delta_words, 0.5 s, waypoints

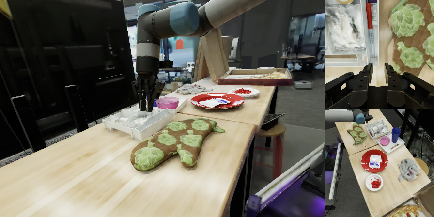R -72 164 516, -15 97 -20, 79 -1 -61, 23. Camera 280, -3 33 94, 100 10 0

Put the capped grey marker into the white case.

R right 43 up 81 near 27 tipaway 12 tipright 9 open 62
